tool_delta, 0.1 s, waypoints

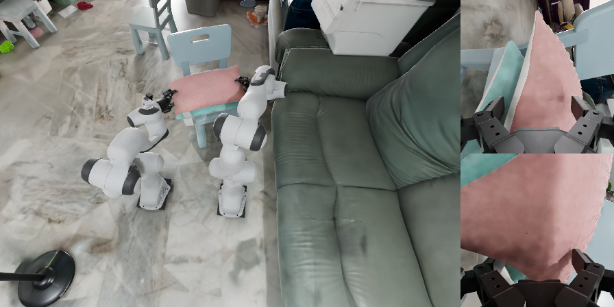R 55 1035 1097, -73 41 55, -50 -87 -1, 85. L -326 1045 1008, 55 28 79, 26 -95 16, 85. Camera 1453, 0 86 51, 100 0 0

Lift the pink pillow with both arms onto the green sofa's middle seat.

R501501501500500500496 L500502501500500500496
